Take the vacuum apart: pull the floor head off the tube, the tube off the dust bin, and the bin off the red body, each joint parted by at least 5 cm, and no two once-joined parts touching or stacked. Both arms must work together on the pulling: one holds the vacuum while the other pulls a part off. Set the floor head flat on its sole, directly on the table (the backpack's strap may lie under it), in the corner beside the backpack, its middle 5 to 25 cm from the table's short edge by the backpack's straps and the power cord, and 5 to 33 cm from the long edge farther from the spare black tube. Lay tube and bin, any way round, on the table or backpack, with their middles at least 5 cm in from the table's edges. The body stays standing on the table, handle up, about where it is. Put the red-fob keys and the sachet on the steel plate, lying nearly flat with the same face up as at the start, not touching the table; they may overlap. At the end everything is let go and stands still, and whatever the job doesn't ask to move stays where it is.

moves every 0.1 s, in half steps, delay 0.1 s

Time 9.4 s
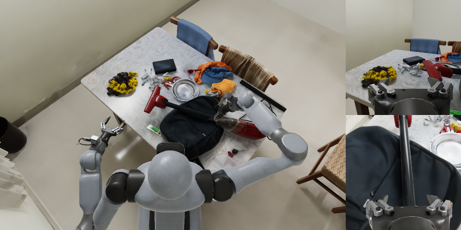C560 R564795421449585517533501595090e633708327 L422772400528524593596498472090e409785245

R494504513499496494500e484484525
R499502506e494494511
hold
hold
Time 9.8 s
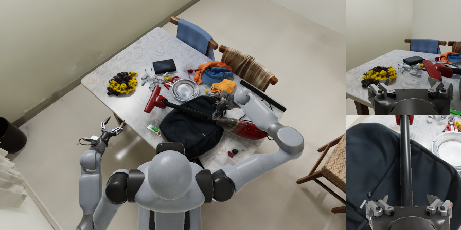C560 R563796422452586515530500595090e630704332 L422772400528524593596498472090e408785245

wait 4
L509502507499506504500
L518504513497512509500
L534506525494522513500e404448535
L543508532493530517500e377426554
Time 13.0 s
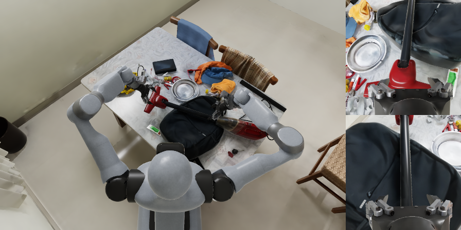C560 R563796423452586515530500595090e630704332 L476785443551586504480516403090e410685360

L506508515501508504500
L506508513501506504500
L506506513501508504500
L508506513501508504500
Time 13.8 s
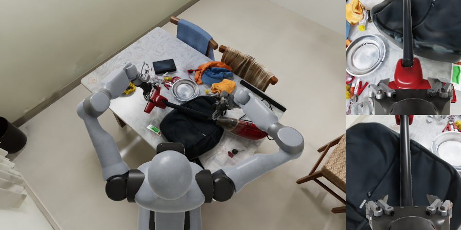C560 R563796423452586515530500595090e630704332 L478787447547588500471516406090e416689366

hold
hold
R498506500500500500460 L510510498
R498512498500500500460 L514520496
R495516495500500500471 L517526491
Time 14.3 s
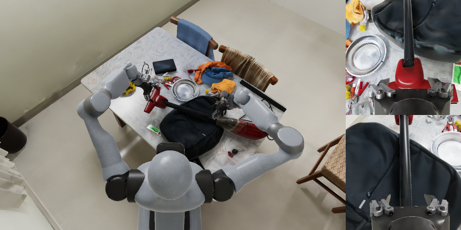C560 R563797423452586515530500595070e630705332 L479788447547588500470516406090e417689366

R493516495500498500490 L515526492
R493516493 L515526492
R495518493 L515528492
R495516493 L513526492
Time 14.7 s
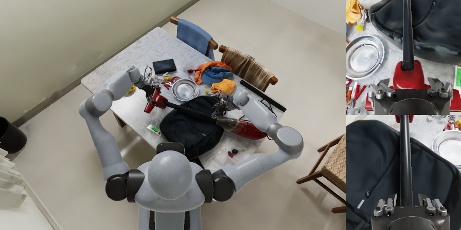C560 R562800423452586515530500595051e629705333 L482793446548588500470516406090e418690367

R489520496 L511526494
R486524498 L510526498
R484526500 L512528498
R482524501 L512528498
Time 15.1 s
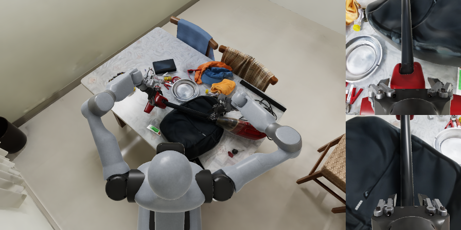C560 R561804423452586515530500595051e629706334 L485798445548588500470516406090e419692369

R484524502 L512528500
R488516502 L506520499
R492510501 L504514499
R492508503 L502510502
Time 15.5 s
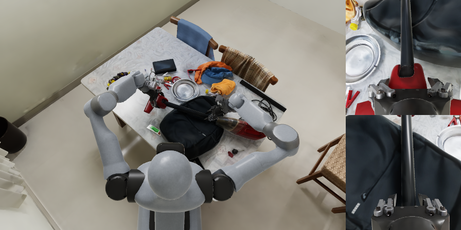C560 R558808423452586515529500596051e628707337 L487803445548588500470516406090e421695370

R494506501500500500460 L502508500498500500460
R496502501500500500460 L500504500498500500460
R496500499500500500461 L500502498500500500460
R496500499498500500470 L500502498500500500460
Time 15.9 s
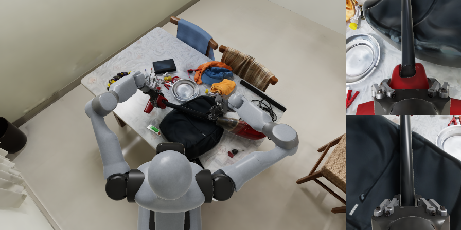C560 R558809423452586515530500595031e627708337 L488804445547588500470516406081e421695371

R496498499498500500470 L500502498500500500460
R496498499500500500470
R498498498 L498500498
R498500498 L496500499
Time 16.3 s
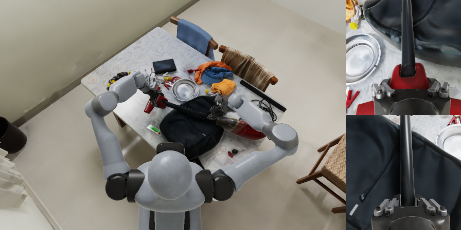C560 R558809423452587515530500595031e627708337 L488804446547588500470516406081e421695371

R502500498 L484500502e486508498
R504500497 L475498506e481510497
R506500497 L467498511
R508502499 L458500517
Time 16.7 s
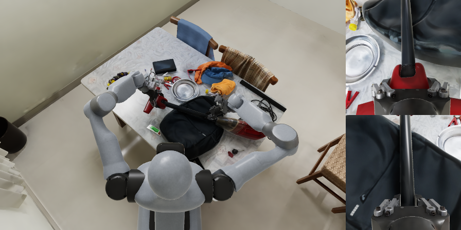C560 R557809423452586515530500596031e628708337 L487803445549587498469516406081e419697370

R508502499 L450500520
R506502501 L458498517
R506502501 L476498512
R504502501 L478490512
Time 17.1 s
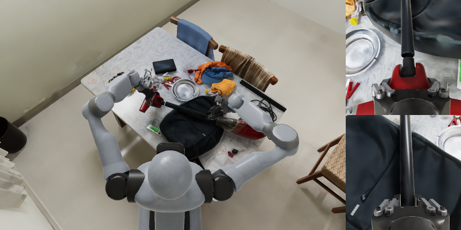C560 R558809423452586515530500596031e628708337 L480803447548588499470515406081e417698370

R502502502 L475484510
R500502502 L472480513
L474478514
R500500502500500500526 L482476513
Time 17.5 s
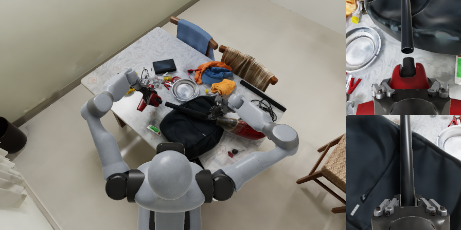C560 R558809423452586515530500596031e628708337 L475801448548588499469515406081e416697369

R500500502500500500526 L489472510
R504458499500500500532 L500446498
R506416497500500500517 L506424487
R522392499502500500513 L525412466
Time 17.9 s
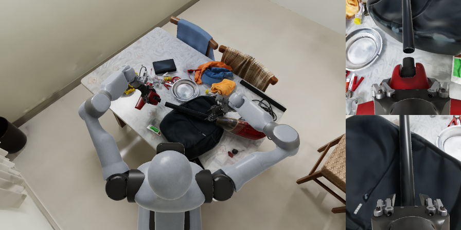C560 R559804422452587514530501595060e628706335 L474794448547588499470515406081e415694367

R535390491502498500507e511464456 L538414447
R524434496 L529448463
R509482503 L511480490
R504504497
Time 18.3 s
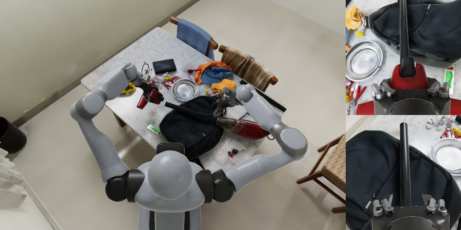C560 R563787422452586515529500596070e630701329 L479781440547588499470516406081e412684361

L496498503
L496498503
L497498505
L499498504
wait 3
R514502500500500498500e500498498
R554508498499500492500e501488492
R609514495499500482500e499478482
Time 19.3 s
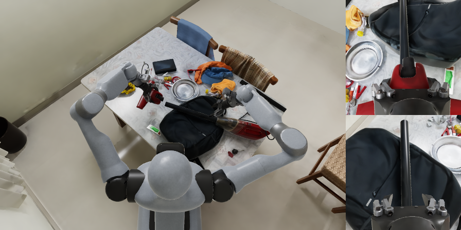C560 R566788421453587514529500596070e630700328 L479781441547588499470516406081e412684361

R660514485496498474500e500470474
R693510468493500469500e499466468
R713502453491502467500e500464464
R709492435487502468500e500468464
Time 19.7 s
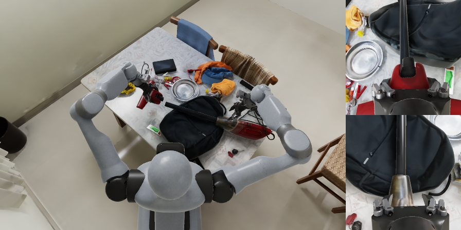C560 R600791415471595509526499597070e630694323 L479781441547588500470516406081e412684361

R691486428486504472500e499474468
R650484434487504480500e500480474
R594488455492504485500e500488484
R536494484497502494500e499494492
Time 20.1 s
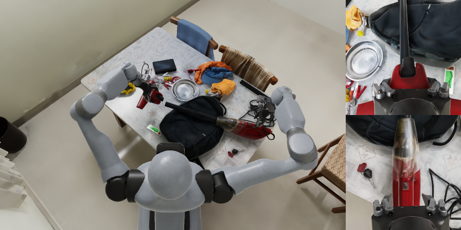C560 R634789401489599500527503596070e630689317 L479781441547588500470516406081e412684361

R506498497
hold
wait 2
L514500484
L528500469498502498490
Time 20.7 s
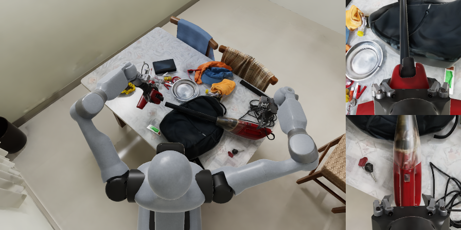C560 R637788400490600499528504596070e630689316 L479781440547588500470516406081e412683361

L543502449497508496490
L550502444497508496490
L550500442497508496490
L552500443497508496490
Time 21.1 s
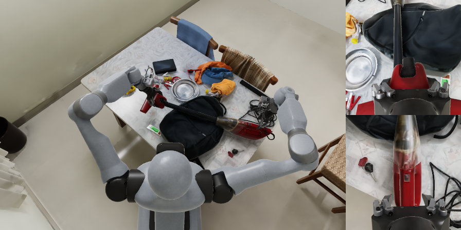C560 R637788400490600499528504596070e630689316 L487781432549587497467515407081e411681359

L554500441497508494490
L552500443497508494490
L552500441497508496490
L552500441497508496490
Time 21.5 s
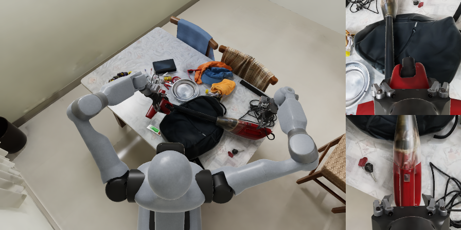C560 R637788400490600499528504596070e630689316 L497781421551586494464515408081e411679357

L554500441497508496490e496502499
L552500441497508496490e496504501
L553500439497508494490
L550502442497508496490
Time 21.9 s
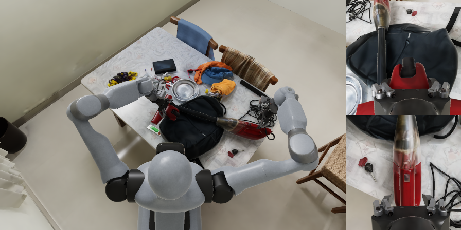C560 R637788400490600499528504596070e630689316 L507782411552585491460515410081e411678357

L552500441497508496490
L553500439497508496490
L549500440497508496490
L550500442497508496490
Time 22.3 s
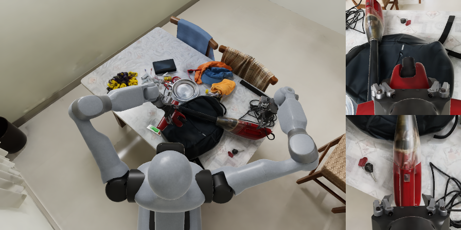C560 R637788400490600499528504596070e630689316 L516782400554583487456515411081e413677358

L552500441497508496490
L551500439497508496490
L549502440495508497490e512510512
L549502440495510497490e512512514
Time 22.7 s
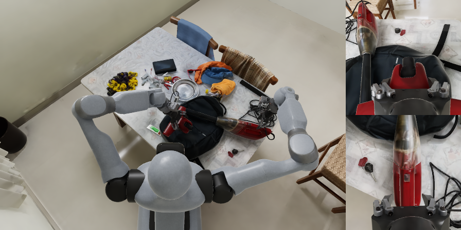C560 R637788400490600499528504596070e630689316 L526782389555582484453515413081e417677359

L552502441497508496490
L551500439497508496490
L551502435497510496490
L547502440497508496490
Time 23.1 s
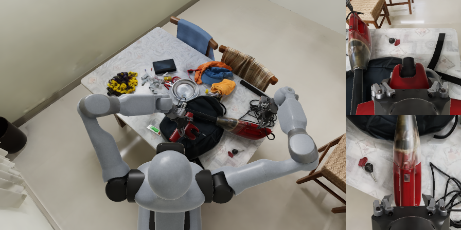C560 R637788400490600499528504596070e630689316 L536782379556580480449515415081e421678361

L547502440495508497490e519518517
L549502440495508497490e519522521
L551500439497508494490
L549500438497508494490
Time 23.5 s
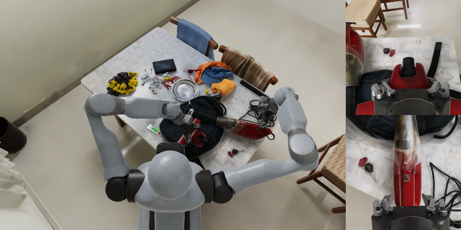C560 R637788400490600499528504596070e630689316 L546783368557579476445515418081e425680365

L549502438497508496490
L547504440497508496490e526528524
L548508442495508497490e525542529
L550514442495506495490
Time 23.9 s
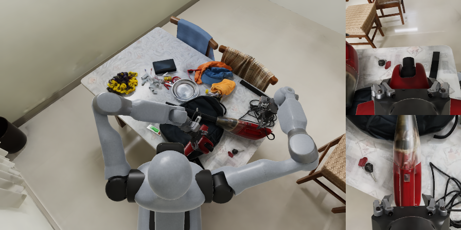C560 R637788400490600499528504596070e630689316 L555784357558577473442515420081e432683368

L548516446495504495490
L543524449495504497490
L545532451495504497490e531562530
L541532453495502497490e525574531
